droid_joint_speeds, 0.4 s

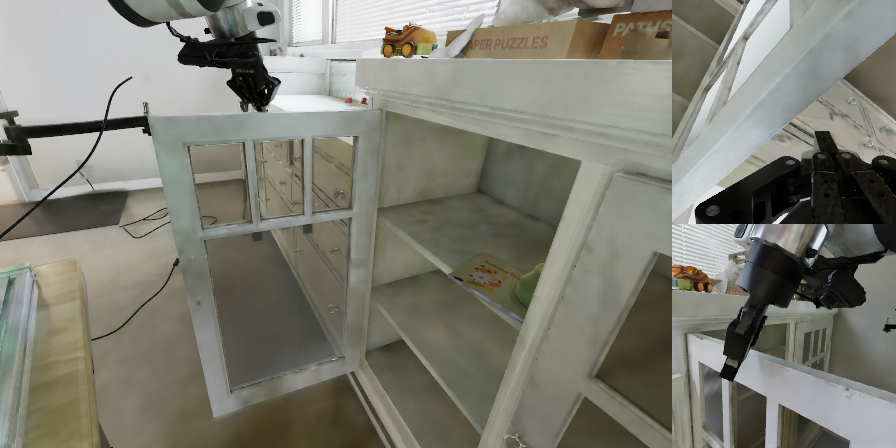R joints 36 8 -4 -132 -10 163 16, 522 331 265, 34 16 -92, -44 90 0, 1. Camera 198 -372 377, 54 71 -45, 80 -59 2

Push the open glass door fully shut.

[-0.08, -0.14, -0.02, -0.19, 0.03, 0.07, -0.09, 0.99]
